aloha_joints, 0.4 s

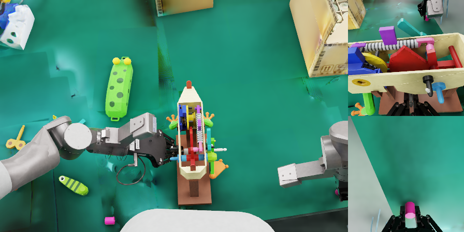R joints 94 67 -129 -110 4 48 58, 312 -377 16, -3 -26 -96, 100 -7 -1, 17. L joints -75 48 110 -89 -54 -11 -33, 410 21 93, 4 -87 -49, -100 1 -8, 6. Camera 7 -6 1010, 48 3 -88, -4 -100 -6
[-1.307, 0.830, 1.922, -1.554, -0.943, -0.189, -0.584, 0.09, 1.640, 1.166, -2.246, -1.916, 0.063, 0.840, 1.005, 0.24]

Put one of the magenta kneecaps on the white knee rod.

[-1.307, 0.830, 1.922, -1.554, -0.943, -0.189, -0.584, 0.00, 1.753, 1.260, -2.224, -1.979, 0.074, 0.740, 1.085, 0.00]
